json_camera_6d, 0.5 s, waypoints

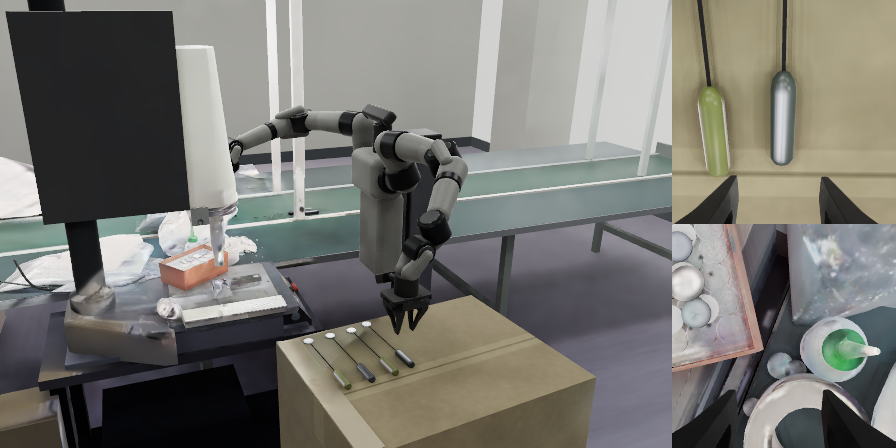R -451 -37 2030, -36 93 -2, -66 -24 71, 38. L 158 239 1365, 0 94 34, 90 -14 41, 37. Base. Camera 867, 0 -94 -34
{"right": {"position": [-0.451, -0.037, 2.030], "rotation": [-0.658, -0.272, -0.703, -0.661, -0.239, 0.711], "gripper": 0.038}, "left": {"position": [0.158, 0.239, 1.365], "rotation": [-0.431, -0.312, 0.847, 0.902, -0.144, 0.406], "gripper": 0.037}, "base": [0.000, 0.000, 0.000]}

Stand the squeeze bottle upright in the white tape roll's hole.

{"right": {"position": [-0.469, -0.047, 2.046], "rotation": [-0.676, -0.237, -0.697, -0.648, -0.257, 0.717], "gripper": 0.039}, "left": {"position": [0.158, 0.238, 1.365], "rotation": [-0.432, -0.308, 0.847, 0.902, -0.150, 0.406], "gripper": 0.039}, "base": [0.000, 0.000, 0.000]}
